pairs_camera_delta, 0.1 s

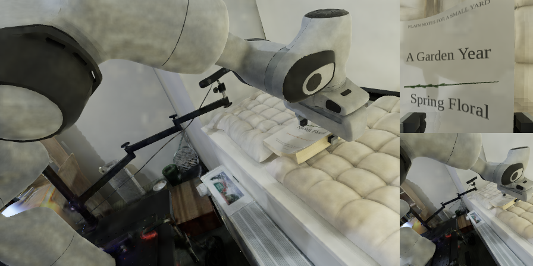R 303 -8 553, 29 72 64, 43 50 -75, 77. Camera 445, -39 -81 -43

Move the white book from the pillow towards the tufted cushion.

position x=-3 y=-2 z=+13 rotation rx=-1.4 ry=+1.9 rz=+0.0 grip=+1
